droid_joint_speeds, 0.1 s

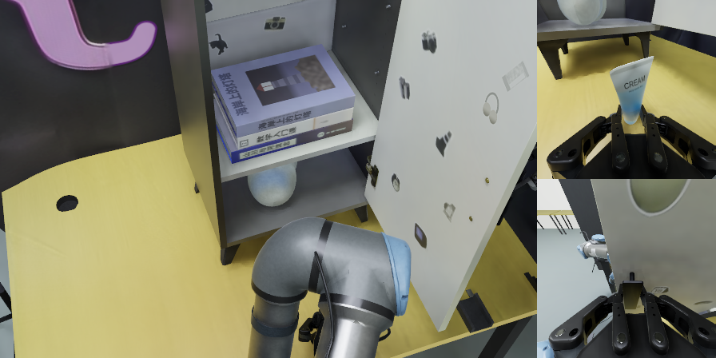R joints -78 -56 -123 -77 144 -74, 268 -223 557, -2 82 -57, 100 3 0, 33. L joints -126 -162 -131 79 101 -8, 379 -13 36, 78 -32 -54, -38 -93 0, 36. Camera -190 322 1307, 60 -20 -77, -32 -95 0

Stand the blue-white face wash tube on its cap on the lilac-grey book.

[0.00, 0.00, 0.00, 0.00, 0.00, 0.00, 1.00, 0.00, 0.11, -0.06, -0.05, 0.00, 0.00, 1.00]
